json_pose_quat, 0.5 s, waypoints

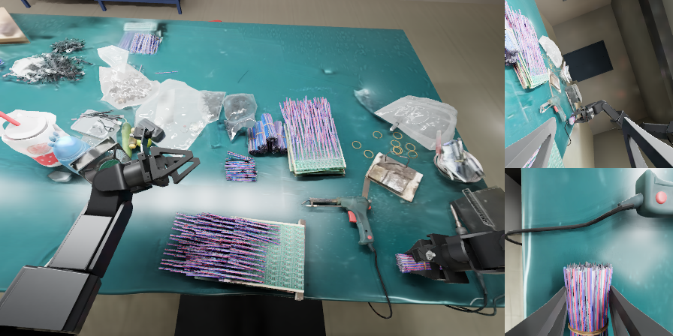R 301 -397 45, -1 35 -94, 100 1 0, 40. L 482 154 225, 32 -94 11, -35 -1 94, 67. Base. Camera 219 24 651, 50 -1 -87, 2 -100 3
{"right": {"position": [0.301, -0.397, 0.045], "rotation": [0.126, -0.691, -0.701, -0.122], "gripper": 0.040}, "left": {"position": [0.482, 0.154, 0.225], "rotation": [0.704, 0.667, -0.002, 0.244], "gripper": 0.067}, "base": [0.000, 0.000, 0.000]}

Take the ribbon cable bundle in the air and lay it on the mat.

{"right": {"position": [0.300, -0.397, 0.037], "gripper": 0.009}, "left": {"rotation": [0.705, 0.665, -0.001, 0.247], "gripper": 0.068}, "base": [0.000, 0.000, 0.001]}
